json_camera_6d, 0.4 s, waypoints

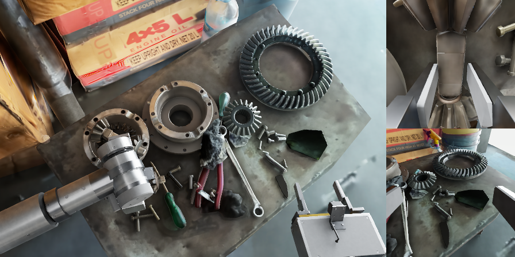R 264 128 779, -10 -75 65, 99 -4 11, 80. L -146 135 881, -6 33 94, 24 92 -31, 25. Camera 938, 6 -34 -94
{"right": {"position": [0.264, 0.128, 0.779], "rotation": [0.062, -0.661, -0.748, 0.993, -0.035, 0.114], "gripper": 0.080}, "left": {"position": [-0.146, 0.135, 0.881], "rotation": [0.968, -0.210, 0.141, 0.244, 0.919, -0.309], "gripper": 0.025}}

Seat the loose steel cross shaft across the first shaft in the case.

{"right": {"position": [0.264, 0.129, 0.779], "rotation": [0.062, -0.660, -0.748, 0.993, -0.036, 0.114], "gripper": 0.080}, "left": {"position": [-0.147, 0.133, 0.882], "rotation": [0.968, -0.212, 0.135, 0.244, 0.920, -0.306], "gripper": 0.034}}
